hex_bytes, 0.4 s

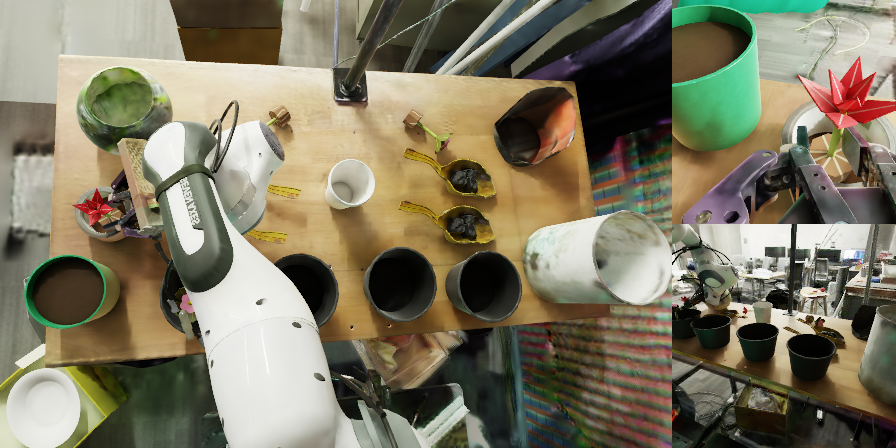R -246 782 133, -80 53 -27, -31 3 95, 28. Camera 842, 20 97 16, 98 -21 0

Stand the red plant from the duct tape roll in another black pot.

8038007F68047FE805AB4
